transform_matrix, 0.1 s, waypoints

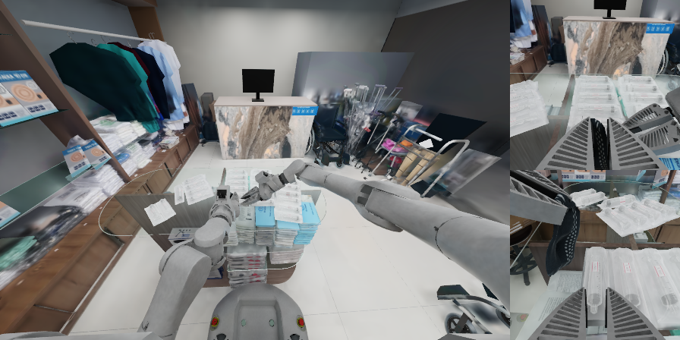R 551 82 23, -4 79 -62, 100 5 0, 26. L 505 131 124, 88 1 -47, 1 -100 0, 20. Base. Camera 55 24 632, 78 0 -62, 0 -100 1
right matrix: -0.033 0.999 -0.038 0.551 0.615 0.050 0.787 0.082 0.788 0.003 -0.616 0.023; gripper: 0.026
left matrix: 0.466 0.011 0.885 0.505 0.007 -1.000 0.009 0.131 0.885 0.002 -0.466 0.124; gripper: 0.020
base: 0.000 0.000 0.000

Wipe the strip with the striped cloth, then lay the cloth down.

right matrix: -0.029 0.999 -0.045 0.551 0.611 0.053 0.790 0.083 0.791 -0.005 -0.612 0.023; gripper: 0.019
left matrix: 0.470 0.014 0.883 0.520 0.006 -1.000 0.013 0.131 0.883 -0.001 -0.470 0.106; gripper: 0.015
